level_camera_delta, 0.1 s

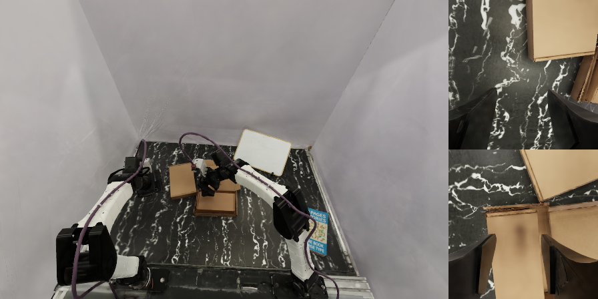R -71 748 451, -73 68 6, 14 6 99, 59. L -291 758 436, 12 84 52, 95 -25 18, 59. Camera 887, 2 73 68, 100 -3 0

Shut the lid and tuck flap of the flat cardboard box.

R536459489506492504501 L492500502500497504501
